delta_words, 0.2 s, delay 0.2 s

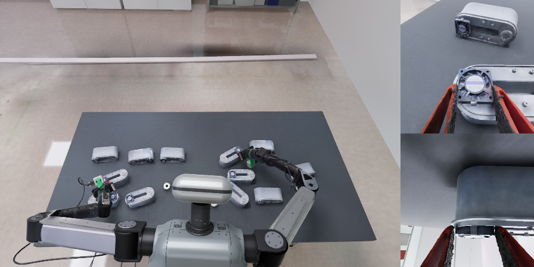R 277 1221 704, -32 79 52, -85 0 -53, 38. L -510 1223 496, -36 51 78, 91 0 42, 39. Camera 1303, 2 82 57, 100 -2 0

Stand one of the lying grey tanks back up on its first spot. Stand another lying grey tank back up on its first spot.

R right 0 tipaway 0 open 20 L up 1 tipaway 0 open 20
